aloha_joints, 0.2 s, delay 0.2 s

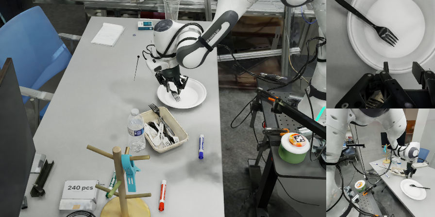R joints 5 32 -8 -109 -5 133 -69, 596 -48 96, -13 -14 -98, -94 34 7, 46. Camera 579 1131 1071, 4 -74 -68, -100 -6 0
[0.095, 0.558, -0.138, -1.902, -0.090, 2.330, -1.197, 0.52]

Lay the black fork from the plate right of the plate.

[0.027, 0.473, -0.101, -2.050, -0.196, 2.503, -1.538, 0.52]
